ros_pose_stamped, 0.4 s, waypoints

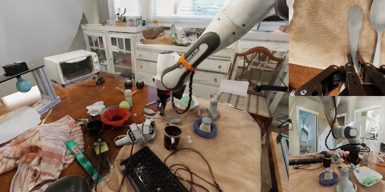R 636 -83 16, 1 0 -100, -15 99 0, 9. Camera 362 531 528, 46 -72 -51, -85 -53 -1
pose: {position: {x: 0.6362, y: -0.0833, z: 0.0164}, orientation: {x: -0.073, y: 0.997, z: 0.000, w: 0.005}}
gripper: {position: 0.0086}

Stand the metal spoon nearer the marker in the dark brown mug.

pose: {position: {x: 0.5944, y: -0.0495, z: 0.1183}, orientation: {x: -0.195, y: 0.968, z: -0.118, w: -0.106}}
gripper: {position: 0.0004}
